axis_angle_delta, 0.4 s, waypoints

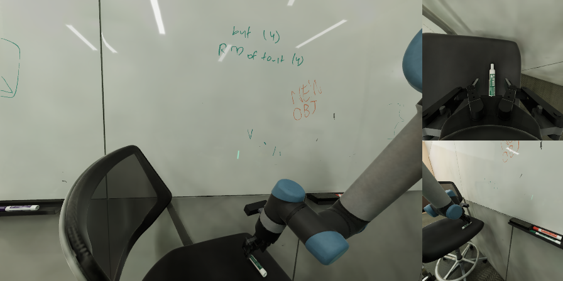R 560 203 -66, 34 3 -94, 11 -99 1, 60. Camera 133 553 399, 92 -35 -16, -35 -94 6

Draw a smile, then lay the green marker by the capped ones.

position: 1.1 0.3 -2.7; rotation: 0.01 -0.14 -0.99 0.6; gripper: 6.0
